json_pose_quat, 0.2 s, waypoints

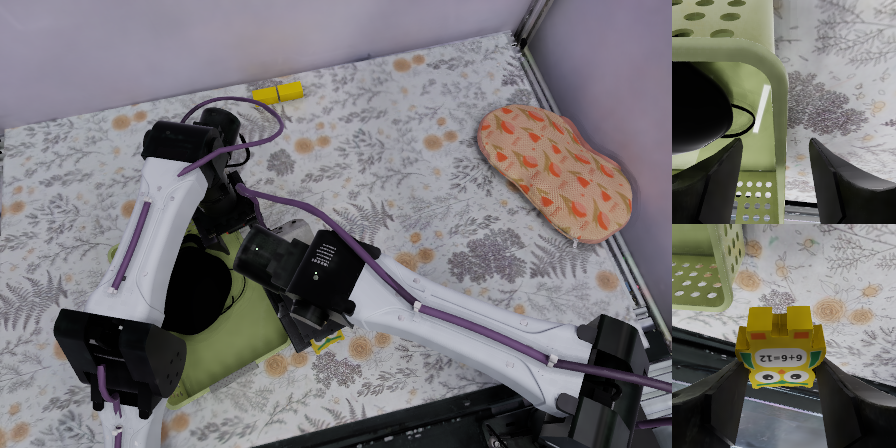R 225 3 131, 7 12 -99, 26 -96 -10, 52. L 412 105 70, -2 2 -100, 27 -96 -2, 48. Camera 149 -3 772, 33 -8 -94, -24 -97 0
{"right": {"position": [0.225, 0.003, 0.131], "rotation": [0.057, -0.989, -0.132, -0.042], "gripper": 0.052}, "left": {"position": [0.412, 0.105, 0.070], "rotation": [0.010, -0.991, -0.134, 0.011], "gripper": 0.048}}

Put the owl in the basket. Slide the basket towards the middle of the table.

{"right": {"position": [0.226, 0.005, 0.129], "rotation": [0.054, -0.989, -0.131, -0.040], "gripper": 0.011}, "left": {"position": [0.407, 0.117, 0.141], "rotation": [-0.019, -0.992, -0.119, -0.037]}}
